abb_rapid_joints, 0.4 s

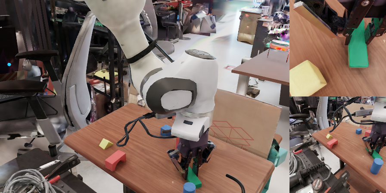R joints 11 37 -20 -121 27 155 88, 548 -115 17, 0 0 -100, -88 47 0, 28. Camera 52 -398 546, 66 60 -46, 67 -74 0
MoveAbsJ [11.1,37.3,-20.4,-121.4,27.3,155.1,87.9], vmax, fine, tool0;
g_MoveTo 28.5;

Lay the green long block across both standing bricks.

MoveAbsJ [14.8,29.3,-25.2,-123.6,21.6,149.3,88.2], vmax, fine, tool0;
g_MoveTo 0.0;
